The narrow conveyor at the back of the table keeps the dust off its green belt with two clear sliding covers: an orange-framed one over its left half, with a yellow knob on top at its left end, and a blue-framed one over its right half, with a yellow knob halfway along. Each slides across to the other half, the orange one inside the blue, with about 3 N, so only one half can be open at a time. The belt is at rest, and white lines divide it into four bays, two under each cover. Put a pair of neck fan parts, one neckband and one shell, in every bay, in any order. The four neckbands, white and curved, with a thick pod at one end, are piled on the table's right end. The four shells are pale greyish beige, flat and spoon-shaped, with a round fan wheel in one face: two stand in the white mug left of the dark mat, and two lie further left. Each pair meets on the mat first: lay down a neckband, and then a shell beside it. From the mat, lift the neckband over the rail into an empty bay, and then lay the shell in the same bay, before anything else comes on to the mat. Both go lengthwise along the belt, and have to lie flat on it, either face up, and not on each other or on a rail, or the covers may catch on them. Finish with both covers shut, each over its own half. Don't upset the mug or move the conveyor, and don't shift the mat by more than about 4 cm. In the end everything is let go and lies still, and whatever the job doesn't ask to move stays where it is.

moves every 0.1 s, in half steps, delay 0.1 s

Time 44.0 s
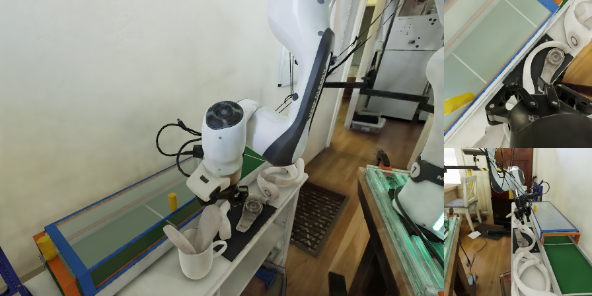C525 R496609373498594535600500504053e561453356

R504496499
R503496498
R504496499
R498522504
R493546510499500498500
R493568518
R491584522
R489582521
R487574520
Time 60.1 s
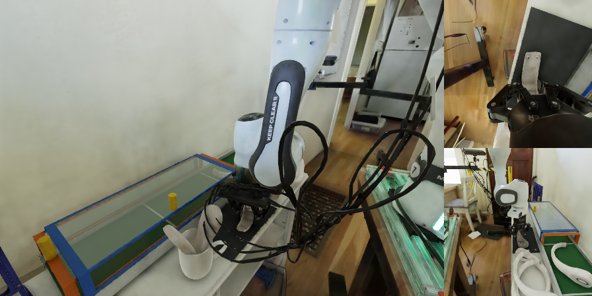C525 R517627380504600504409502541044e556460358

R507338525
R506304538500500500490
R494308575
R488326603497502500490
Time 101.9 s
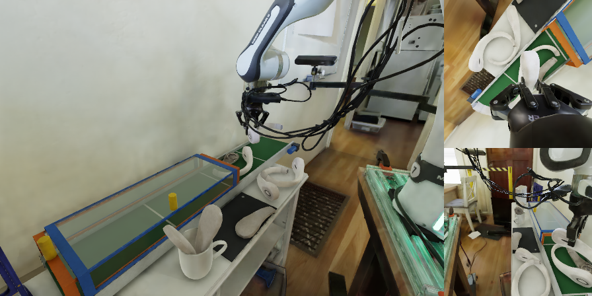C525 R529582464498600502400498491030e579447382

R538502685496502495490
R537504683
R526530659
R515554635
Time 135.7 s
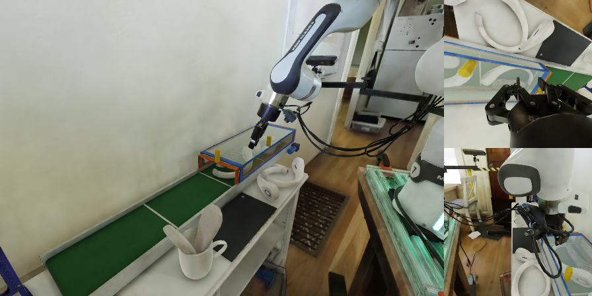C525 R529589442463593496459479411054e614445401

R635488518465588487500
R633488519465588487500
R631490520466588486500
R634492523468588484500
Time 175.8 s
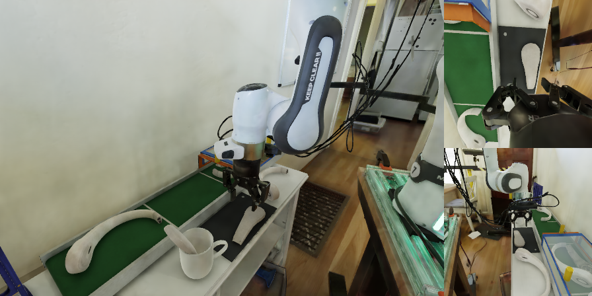C525 R513609376497600501581503442070e570447368

R527516502501490502500
R517510502501492502500
R512502499501494502500
R509498498501494502500
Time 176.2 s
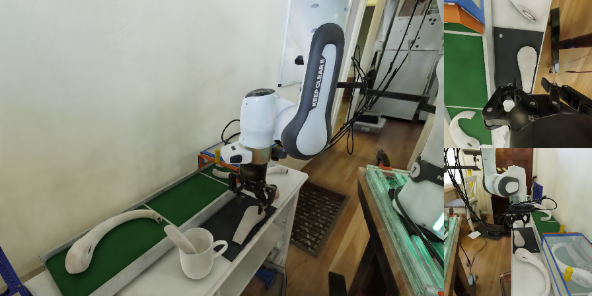C525 R517612376496600500583503444070e569448368

R509496498501494502500
R510496500501494502500
R510496500
R510496497
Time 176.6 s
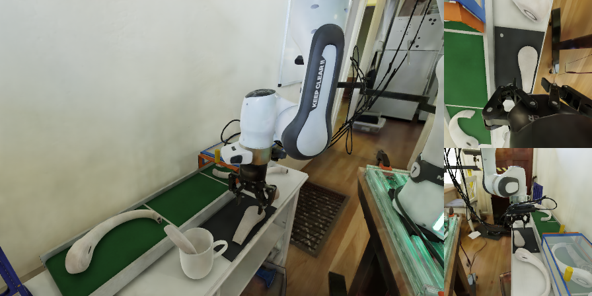C525 R516612377496600500584504445070e569449368

R510496497
R506496498
R504494499
R501494502
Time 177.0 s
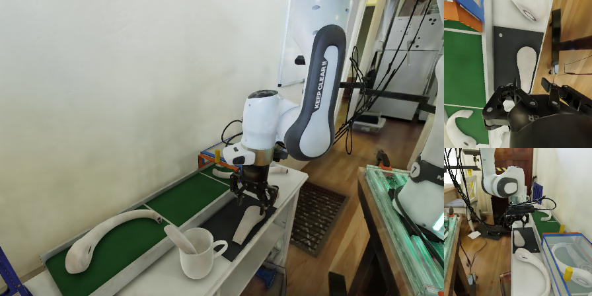C525 R518612376496600500584504446070e569448368

R500492500
R500494500
R500494500
hold
hold
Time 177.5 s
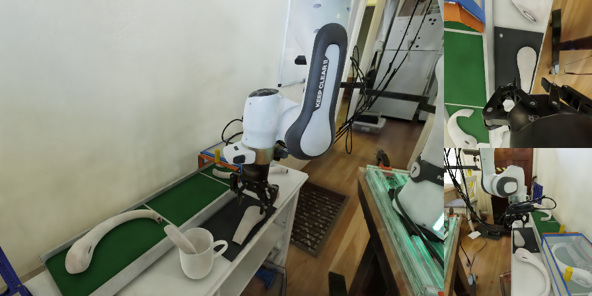C525 R517611376495600501584504446070e569448368

hold
hold
hold
R493528500
R483554501
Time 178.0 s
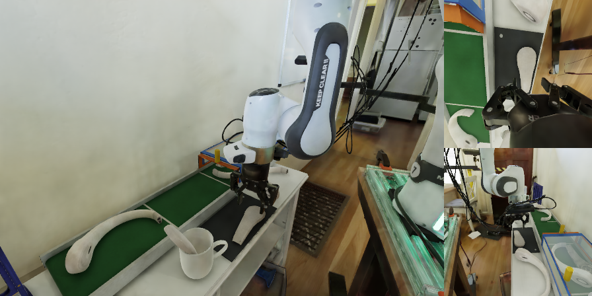C525 R518611376495600501584504446070e569448367

R483578501500500497500
R478596501
R478596501
R480588503
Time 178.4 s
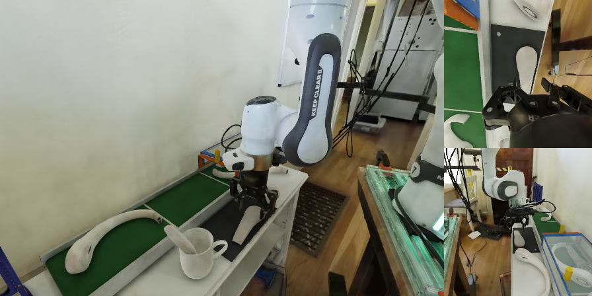C525 R518617376497600501584503446070e565452367

R482566503
R485544504
R488530504
R490520503
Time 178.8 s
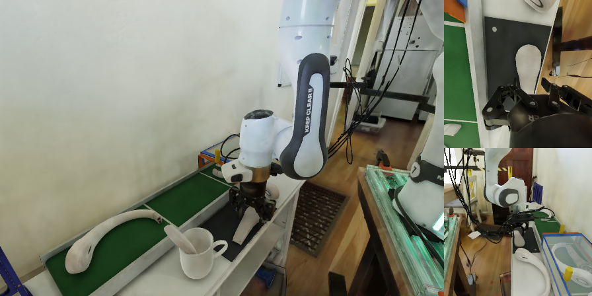C525 R518625376498600500584502447070e559458368

R491518502
R491518502
R493518500501502502460
R493518500501502502460
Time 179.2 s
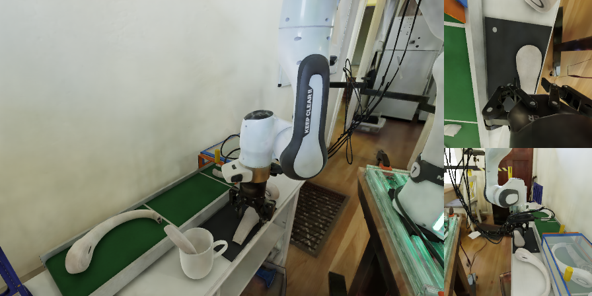C525 R518625376497600501584502447068e559459368

R493518500501502502460
R493518498500502503460
R494516499500502503460
R494516499500504503460
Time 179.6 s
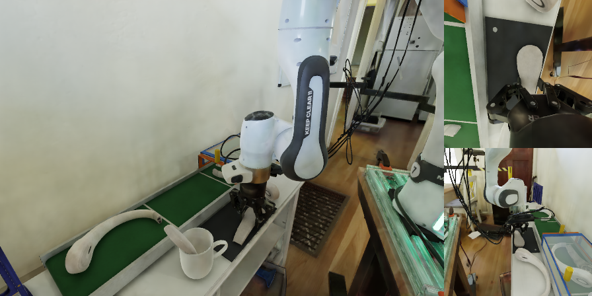C525 R517625376497600501585503447048e559459367

R500502497500502503460
R506488498
R505450496
R505410496
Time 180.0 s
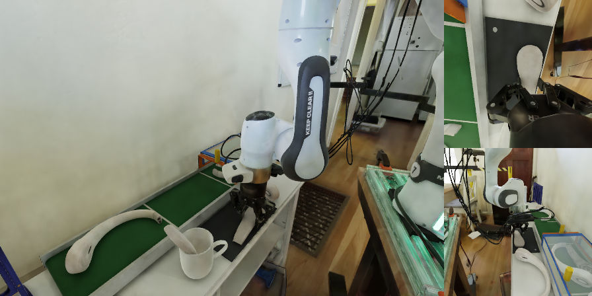C525 R517625376496600501585504447048e559458367

R490358493500504500490
R477318487
R444308483499506496490
R418314482
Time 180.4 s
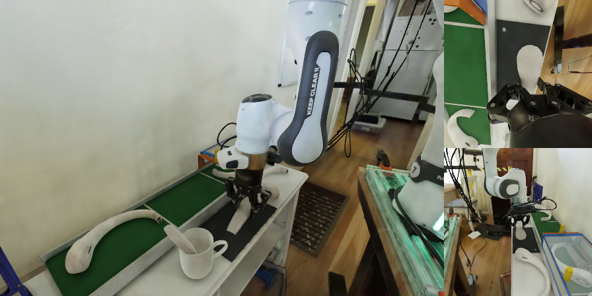C525 R511611375495600501584505445048e567450365

R390354468500504497490
R369396454500504497490
R353442446499506496490
R342476445498508494490
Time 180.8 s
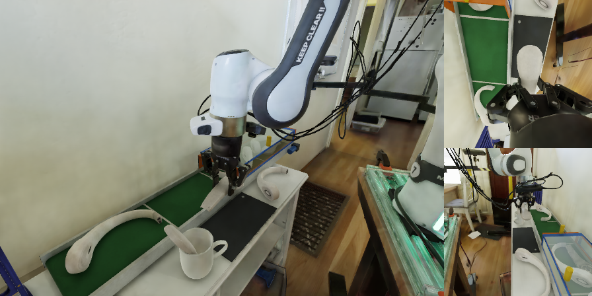C525 R494588369493600502582507444048e576441361

R329498445498510494490
R320514449498510494490
R317526451499510496490
R312532452499510496490
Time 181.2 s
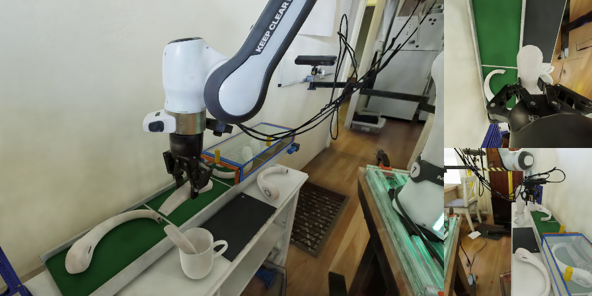C525 R470585359493600501581507441048e567448359

R319554457501510494490
R322570462501510494490
R356594477502508496490
R387610491502508496490
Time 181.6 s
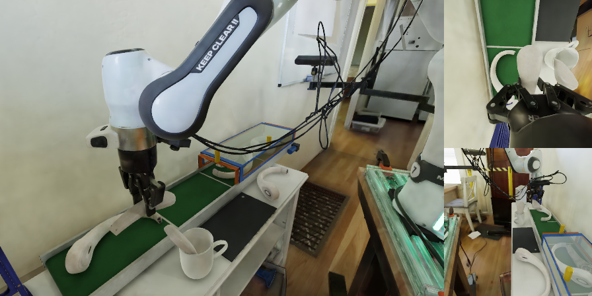C525 R446591350493600500579505439048e553465356

R426600506504506495490
R453580514505506496490
R469542519505504496490
R479510521506504498490
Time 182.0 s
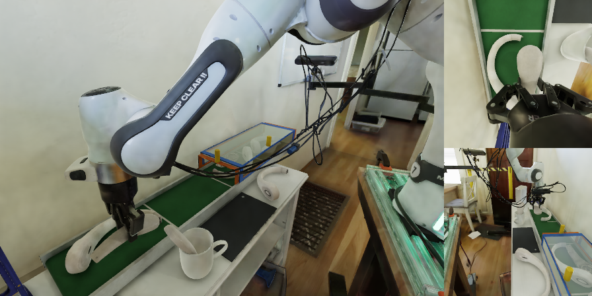C525 R436607347494600499578504438048e544483354

R486492521506504498490
R491484522505504496490
R496486521506502495490
R499490521506502495490
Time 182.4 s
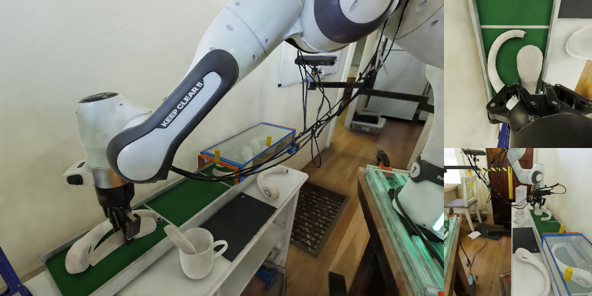C525 R434608347494600499578505437048e543487354

R499494518505502496490
R500498513
R499502506
hold
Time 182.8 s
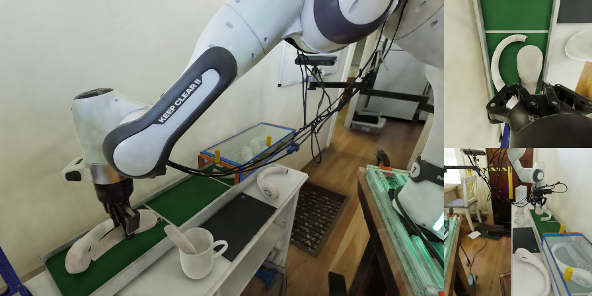C525 R434607349495600502577505437048e543487354

hold
hold
hold
hold
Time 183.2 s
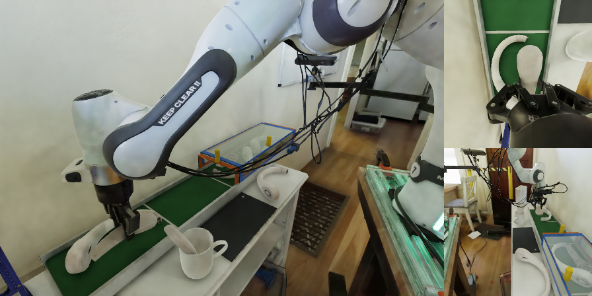C525 R434607350495600502577505437048e542488354

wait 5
R496514498501494502490
R489528499504490502490
R489542499502490503490
R488550497501490502490
R488548497500492503490
R486544498501492504490
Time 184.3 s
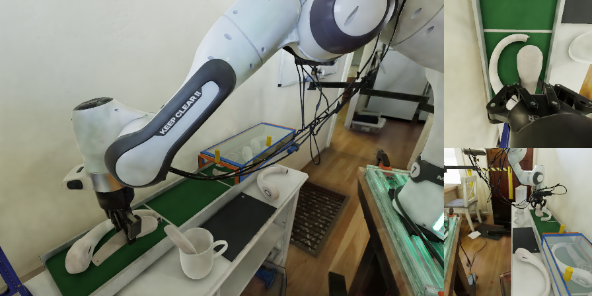C525 R434612350496600503579505438048e542491354

R488530497501492504490
R488516497499494506490
R488508497499494506490
R488502497499494506490
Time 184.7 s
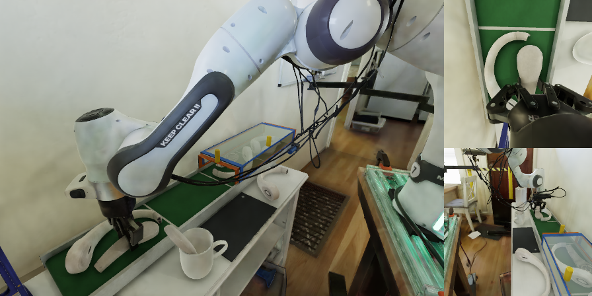C525 R435616350497600504579504439048e541494354

R489502499499494506490
R490504497499494506490
R490504497499494506514
R490504497499494506513
R493504498499494506513
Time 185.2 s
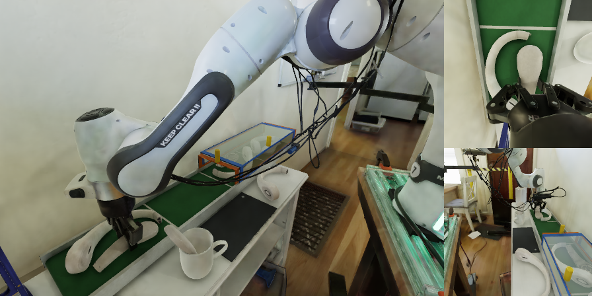C525 R434616350496600503579505439051e541495354

R497504500500496503506
R503504500
R504502502
R504502502
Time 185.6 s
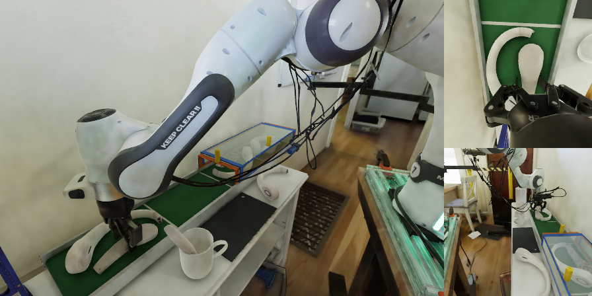C525 R433616349494600503581507441061e541495354

R504500502
hold
hold
hold
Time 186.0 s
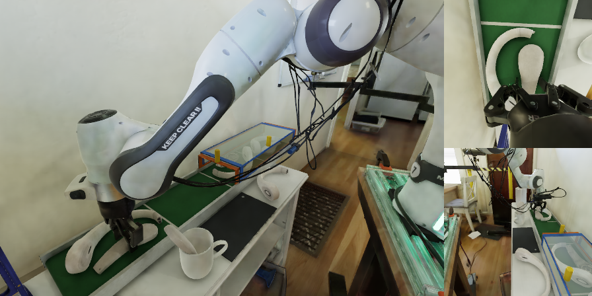C525 R433617350494600503581507441060e541495354

R502496499
R502496499
R502496499
R502496499
R502496499
R502496499
R502496499
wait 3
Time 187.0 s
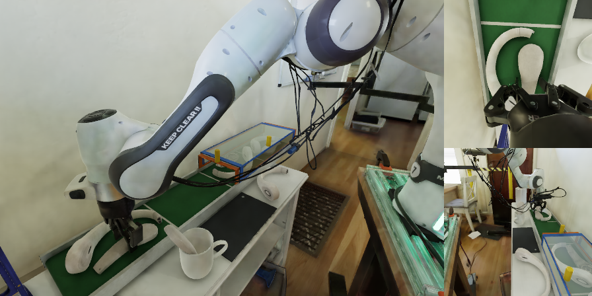C525 R433617349494600503581507441060e541495354

hold
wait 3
R504486499
R508472501
R512442503
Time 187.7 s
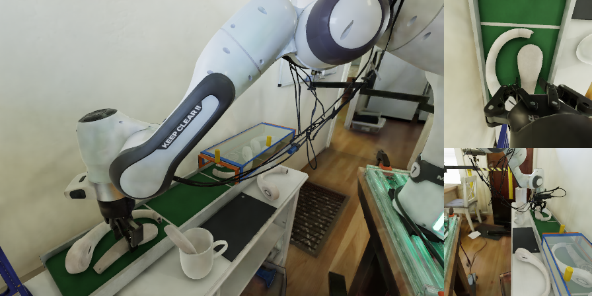C525 R433616349494600503581506441060e541493354

R516418505500504500500
R547414529499518498500
R580420552497532500500
R616442575496550498493
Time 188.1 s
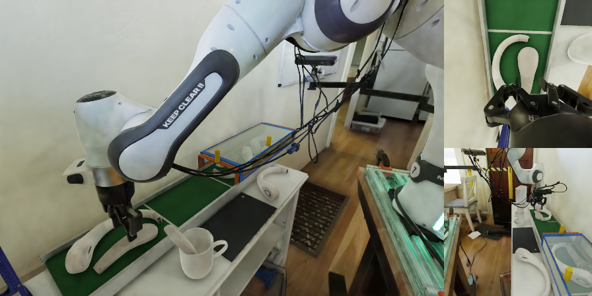C525 R435606351494600504579507439060e544484354

R637458587494562499493
R650474587494570499500
R652482580493576500500
R646486572493580500500
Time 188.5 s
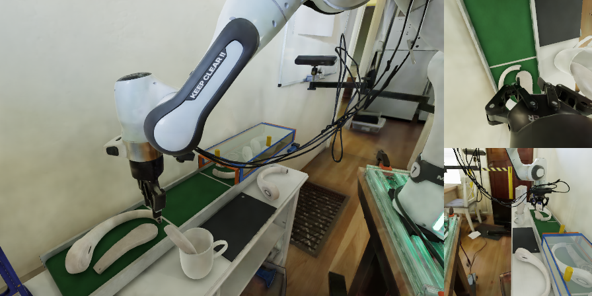C525 R452601365495600504557506418053e551468359

R639488567494582502500
R631488563494584502500
R625490561494584502500
R621490559494586502500
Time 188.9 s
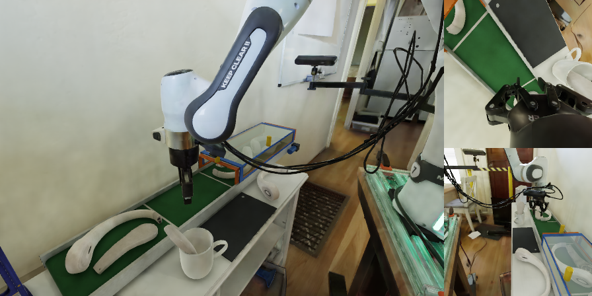C525 R472600379497600503518503402053e559457361

R615490561494586502500
R612490560496586501500
R610490562497586502500
R609490563497586502500
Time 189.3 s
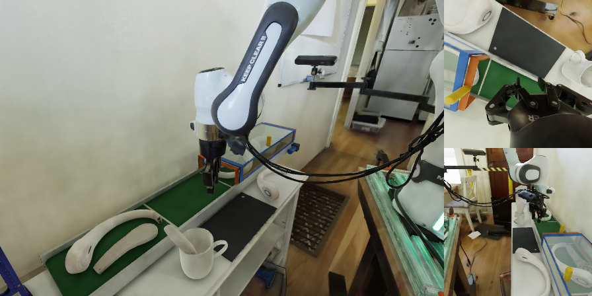C525 R491600390498600502473501404053e566450363

R606492563497584502500
R605492565497582502500
R605492568497580502500
R608494571497576502500
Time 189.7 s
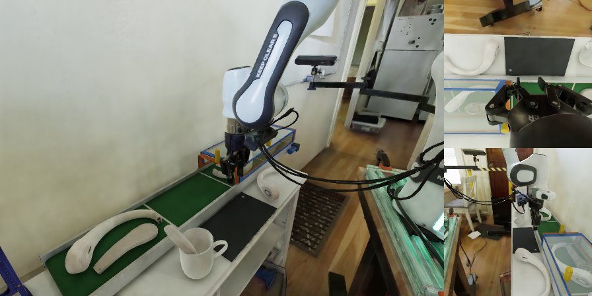C525 R510600402499600501434501425053e572445366

R610496575498574501500
R604500574498564501500
R598504571498556501500
R571516554498540501500
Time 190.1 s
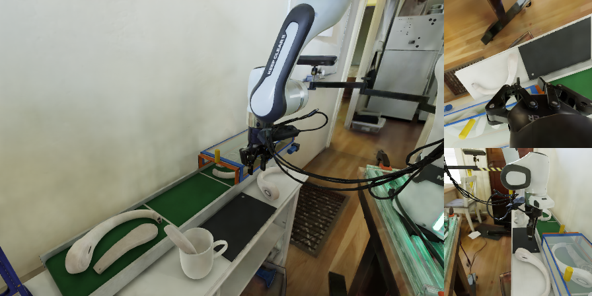C525 R530601415500600501411501454053e577443370

R547526542500528503500
R515538523500516503500
R491548512500506503500
R478544504
